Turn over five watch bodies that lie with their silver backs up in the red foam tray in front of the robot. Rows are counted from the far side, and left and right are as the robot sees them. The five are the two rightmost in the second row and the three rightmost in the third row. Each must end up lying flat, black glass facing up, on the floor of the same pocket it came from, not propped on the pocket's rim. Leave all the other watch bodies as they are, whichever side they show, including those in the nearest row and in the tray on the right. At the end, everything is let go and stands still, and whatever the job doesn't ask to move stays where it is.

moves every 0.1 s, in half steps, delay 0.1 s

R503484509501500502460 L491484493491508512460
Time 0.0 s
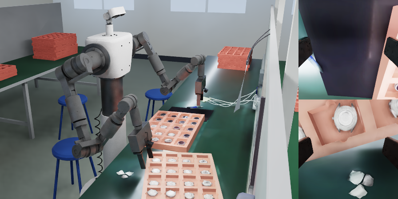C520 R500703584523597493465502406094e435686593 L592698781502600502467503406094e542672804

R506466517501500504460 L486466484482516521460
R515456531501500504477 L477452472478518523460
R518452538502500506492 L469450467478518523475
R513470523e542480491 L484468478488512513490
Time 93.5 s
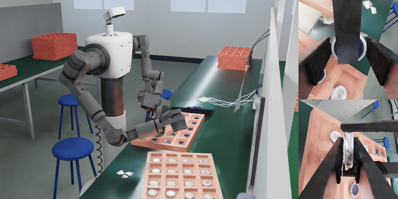C520 R501690661462557573521429567010e463672586 L503689659478571433410458485042e510682770

L500500500500500500494
L500500500500500500494
L500500500500500500494
L500500500500500500504
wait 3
R500500500500500500514
R501500502500500500512
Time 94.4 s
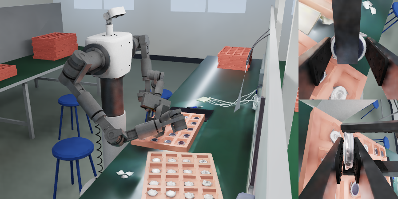C520 R501690661462557573522429567014e463672586 L503688658478571433410458486041e510682770

hold
hold
hold
hold
R506492487500500500512
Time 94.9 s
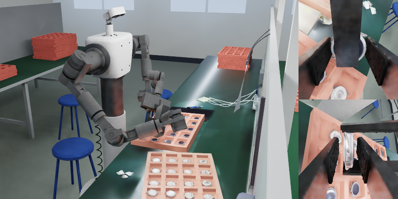C520 R501690661462557573522429567022e463672586 L503688658478571433410458486041e510682770

R512482474500500500512
R518474468
R518474468
R517474466
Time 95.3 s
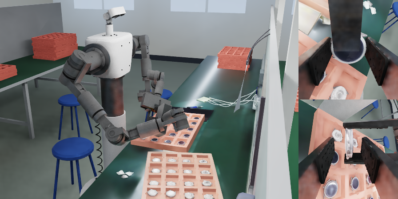C520 R504686656462557573522430567034e465669584 L503688658478571433410458486041e510682770

R517474466
R510484481
R503496497
hold
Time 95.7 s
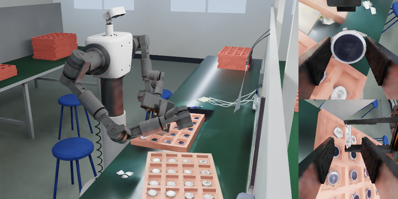C520 R507682651463558573522430567034e468665582 L503688658478571433410458486041e510682770

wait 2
L504506505503498501500e499502503
L513520523511490502500e501500502
L523538545525480504500e503500501
L533552569536472506500e504498499
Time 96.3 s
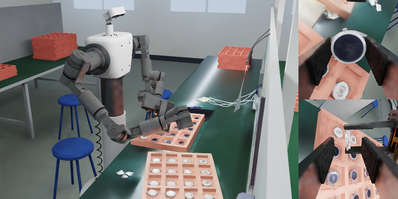C520 R507681650463558573522429567034e468665582 L505692662480575437412458477041e510682771

L542556587543464508500e504498499
L549554601545458507500e506498500
L554548614548452504500e506498500
L552538621547448500500e506498500
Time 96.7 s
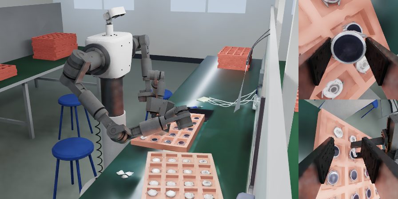C520 R507681650463558573522429567034e468665582 L513704682491591460427467441041e511682771

L547524617544450497500e506498500
L543514612539452496500e506498500
L534504594530458495500e504498501
L524500572523468494500e502500499
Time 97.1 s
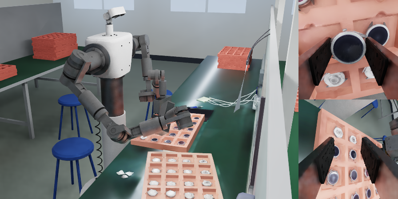C520 R507681650463558573522429567034e468665582 L523709707502599490455491411040e512682770

L512498540513482495500e502498499
L505500513504494499500e500500500
hold
hold
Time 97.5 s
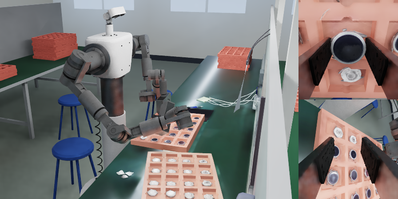C520 R507681650463558573522429567034e468665582 L526709714505600498466500406040e512682771

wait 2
L501506502
L501510504
L501512504
L501512502
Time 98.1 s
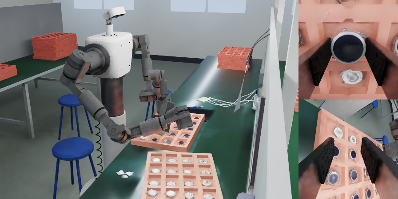C520 R507681650463558573522429567034e468665582 L526709714505600498466500406040e512682772

L500516500
L500518500
L501518502
L500518500
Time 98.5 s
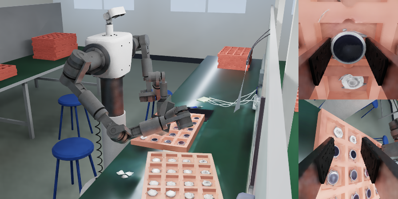C520 R507681650463558573522429567034e468665582 L526713715505600498466500406040e512683774

L500516500
L500512500
L500510500
L500508500
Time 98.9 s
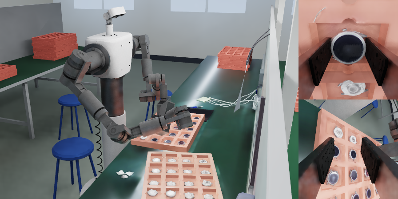C520 R507681650463558573522429567034e468665582 L527716714505600498466500406040e512684775

L500504500
L500504500
L500502500500500500514e490502495
L500500500500500500511e490502495
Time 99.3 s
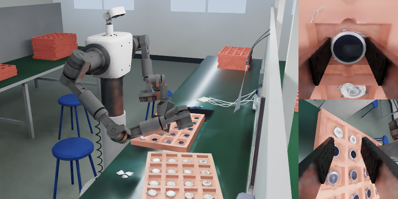C520 R507681650463558573522429567034e468665582 L527717715505600498466500406045e512684776

hold
hold
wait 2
L500488500
L500476500
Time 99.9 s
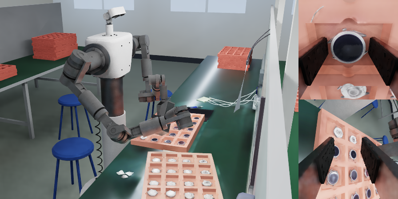C520 R507681650463558573522429567034e468665582 L526717715505600498466500406052e511684775

L498452501
L496432501
L497456499
L501488497
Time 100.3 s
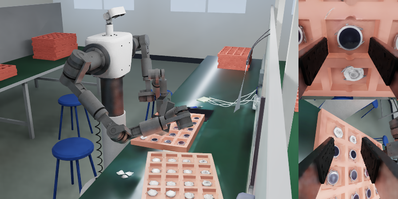C520 R507681650463558573522429567034e468665582 L526707715505600498466500406052e511682770

hold
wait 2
L516496509e516496503
L561484527503502501500e556484520
L607466549e598466535
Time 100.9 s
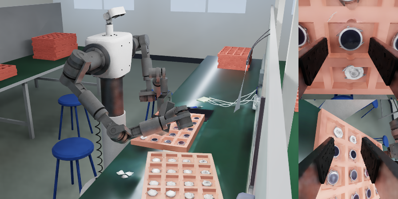C520 R507681650463558573522429567034e468665582 L529706716504600499466500406052e515680771

L630446559e616452545
L618440557e604450545
L581452537499498498500e570462530
L533478514e528484513
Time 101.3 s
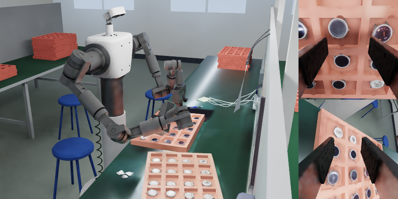C520 R507681650463558573522429567034e468665582 L552695727505600499465501406052e534672778

L506496504
hold
hold
hold
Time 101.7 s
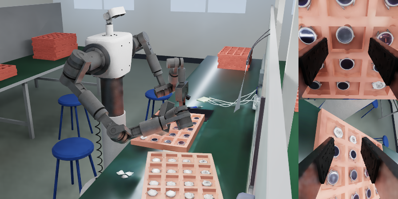C520 R507681650463558573522429567034e468665582 L555694728505600499466501406052e537670779

hold
hold
hold
hold
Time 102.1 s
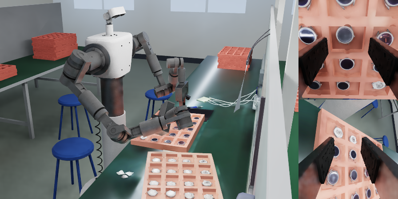C520 R507681650463558573522429567034e468665582 L555694728505600499466501406052e537670779

hold
hold
hold
hold
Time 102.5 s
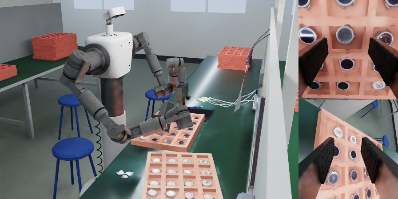C520 R507681650463558573522429567034e468665582 L555694728505600499466501406052e537670779

hold
hold
hold
hold
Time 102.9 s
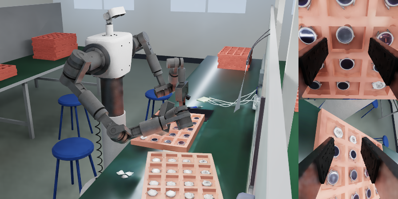C520 R507681650463558573522429567034e468665582 L555694728505600499466501406052e537670779

done
